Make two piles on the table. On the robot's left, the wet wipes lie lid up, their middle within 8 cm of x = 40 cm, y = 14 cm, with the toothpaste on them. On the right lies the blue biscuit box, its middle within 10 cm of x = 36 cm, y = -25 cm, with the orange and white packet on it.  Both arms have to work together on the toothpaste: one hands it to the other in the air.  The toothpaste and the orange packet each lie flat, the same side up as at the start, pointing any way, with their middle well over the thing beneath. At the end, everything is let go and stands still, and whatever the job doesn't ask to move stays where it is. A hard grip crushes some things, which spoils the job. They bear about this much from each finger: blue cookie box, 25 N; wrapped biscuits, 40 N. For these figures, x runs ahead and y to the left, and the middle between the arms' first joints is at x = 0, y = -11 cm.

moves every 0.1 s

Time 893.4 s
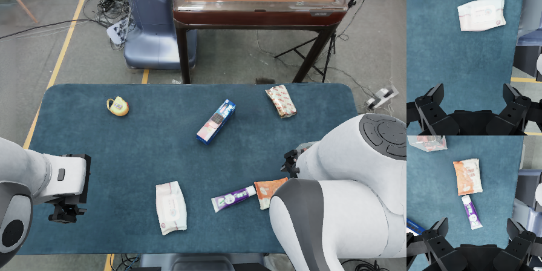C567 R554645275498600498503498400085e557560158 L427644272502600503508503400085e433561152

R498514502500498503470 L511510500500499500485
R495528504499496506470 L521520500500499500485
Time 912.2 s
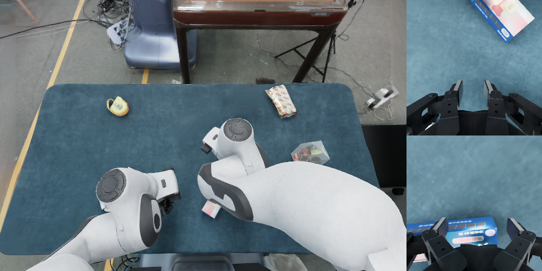C567 R522705306499600500565500576083e548561228 L475697278522597508529501404032e442554197

R521482486497509510460 L533502501500501503500
R530492484496511513463 L534503500499502503500
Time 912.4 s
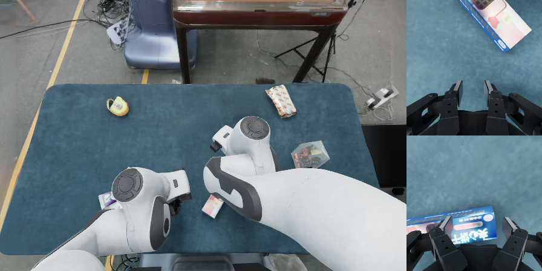C567 R527702303492600498570507571067e550559223 L481697278520598507528501404032e443554200

R529496484496512513472 L535502500499502504500
R525497484496513513481 L535502501499502503500
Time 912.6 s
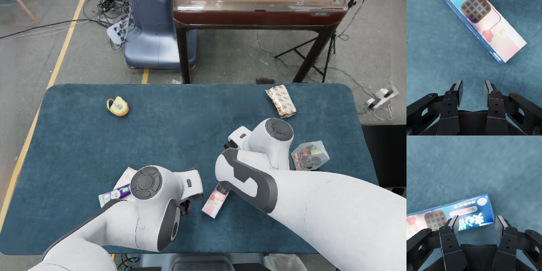C567 R533701301482598496576516563049e553558221 L488697277517598506526501403032e443555203

R527496484496513513490 L534502501499501503500
R528495484496512513500 L534502501499501503500
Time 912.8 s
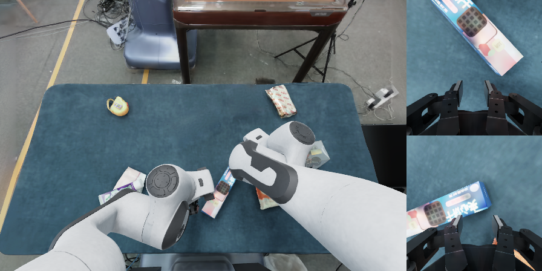C567 R539701298473596495580526554044e555557219 L495698278515599505525501403032e443556207

R528495485497512514500 L535501500499502503500
R528496485497513514500 L536501500499502503500
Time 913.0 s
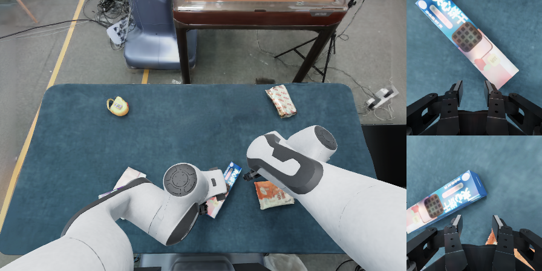C567 R545700295463593495582535545044e557557218 L502698278513599504523501403032e443557211

R528496484497513513500 L534502500499502503500
R527496485496512513500 L535502500499502503500
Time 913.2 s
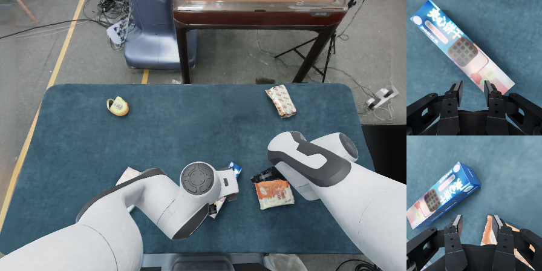C567 R552699292454589496582544536044e560557217 L509698278510599503522501402032e444558215

R526495486497512513500 L535502500499501503500
R528495486497513513500 L535501500499501503500
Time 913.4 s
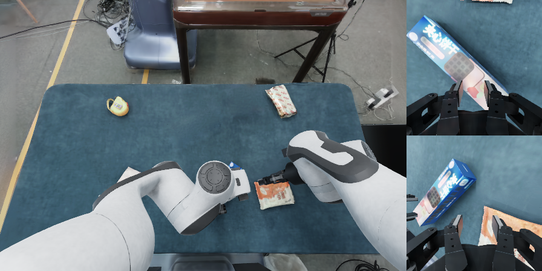C567 R557698290446584498581552527044e563557217 L516698278508600503521501402032e446560219

R528497486497513513500 L535502500499502503500
R527497487497512514500 L535502500498502503500
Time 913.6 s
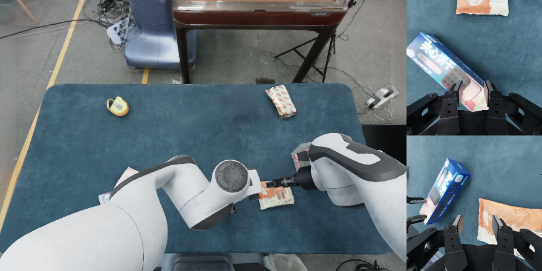C567 R564698287438579502578560517044e566557217 L523698278506600502519501402032e448562222

R528496488497513513500 L535502500498502503500
R529497488496513513500 L536502501499502503500
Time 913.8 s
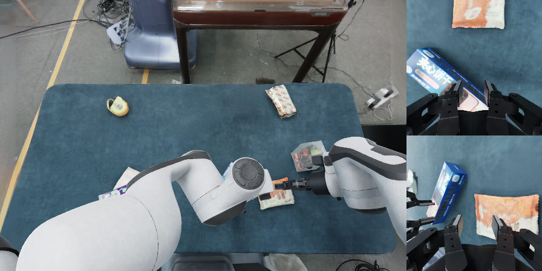C567 R570697284432573506573568507044e570558219 L530699278504600501518500402032e451565226

R528497488497512513500 L535503500499501503500
R516499494498507508500 L522503500
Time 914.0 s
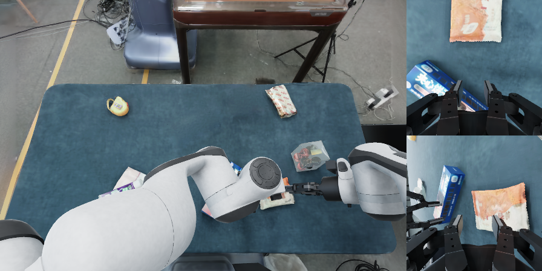C567 R576696282427567510567574500044e573559220 L536699278502600500517500402032e454567228

R514503499499506506500 L518505500499501501500
R512505501498506506500 L517507501
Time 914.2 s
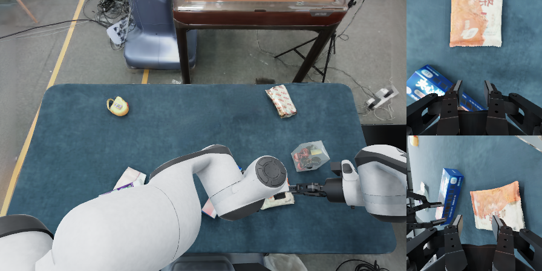C567 R578697282425565511565576496044e576561222 L539700278501600500517500401032e455569230

R519506500499507507500 L523509498499501501500
R513503498500504504500 L515506499
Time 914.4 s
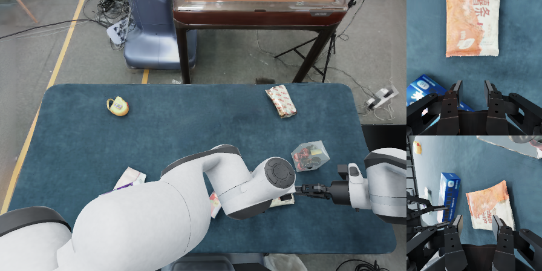C567 R582699282423562514561579492044e579563224 L543701278500600499516499401032e458571232

R506502502500502503500 L508506501
R504504504 L507507501
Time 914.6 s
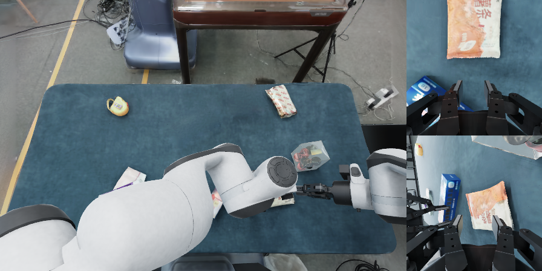C567 R583699282422561515560579491044e580563225 L543702278500600499516499401032e459572233

R508506504500502502500 L510510498
R507505502500502502500 L510509499
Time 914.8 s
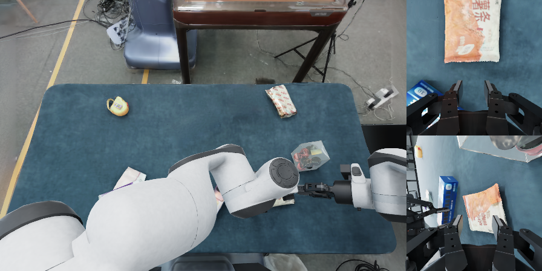C567 R584701283421560515559580490044e581565227 L545704278500600499516499401032e460573234

R505503502500502502500 L508507500
R505503502500502502500 L507506500
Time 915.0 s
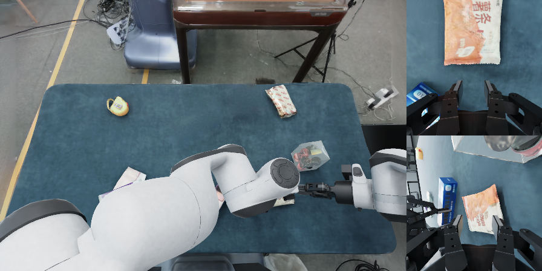C567 R585701283421559516558581489044e582566228 L546705278500600499516499401032e461574235

R506504503500502502500 L508507499
R505503502 L508506499
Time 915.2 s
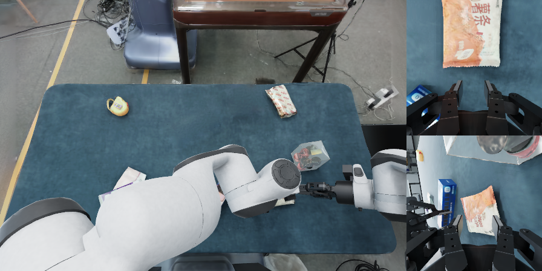C567 R587702284421559517557581488044e583567229 L547706278500600499516499401032e461575235

R503501501 L506504500
L504502500
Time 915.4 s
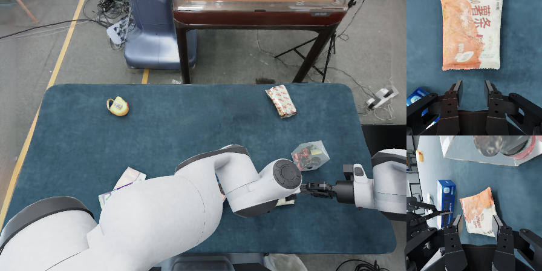C567 R587702284421558517557581488044e584567230 L548707278500600499516499401032e462576236

L502501499
L502501499
L502501499
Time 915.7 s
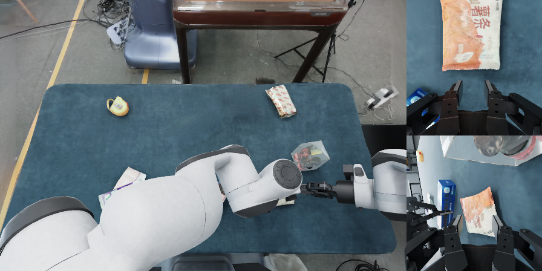C567 R587702284420558517557581488044e584567230 L548707278500600499516499401032e462576236

hold
hold
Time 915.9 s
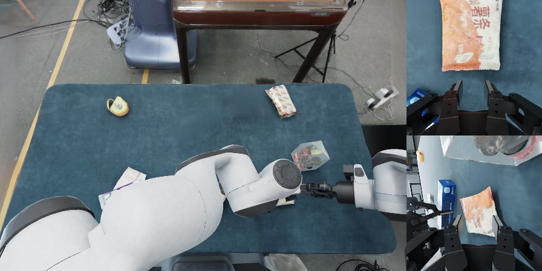C567 R587702284420558517557581488044e584567230 L548707278500600499516499401032e462576236

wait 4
R499509501500501501500 L501509501501500501500
R498518501500502502500 L501518503
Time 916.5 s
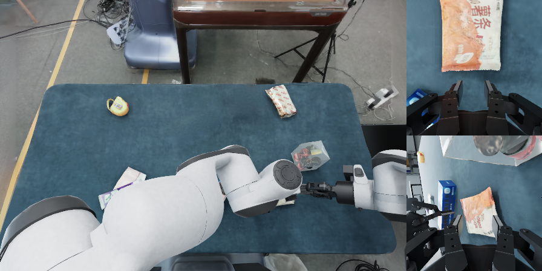C567 R587704284420557518556582487044e585568231 L548709278499600499516500401032e463577237

R498522500 L502522502
R500517501 L501517502
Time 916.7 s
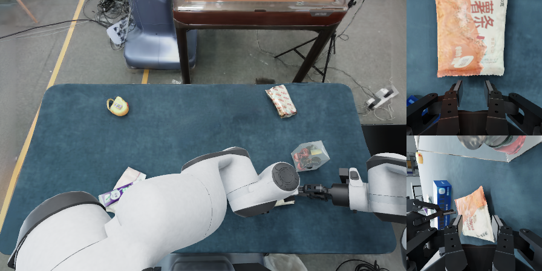C567 R586708283420556518555583487044e586571233 L548714278499600499516499401032e465579238

R501507503 L500508502
R501505502 L500504501
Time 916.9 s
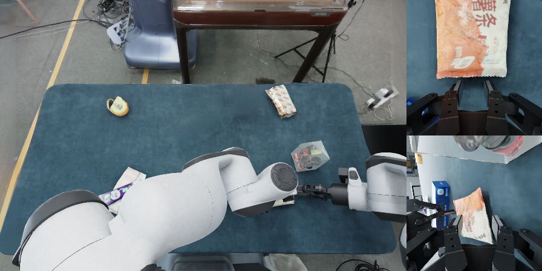C567 R586709284420557518555582487044e587571234 L548715279499600500516500401032e465580239

R501505501 L508502501
R501504501 L516501503
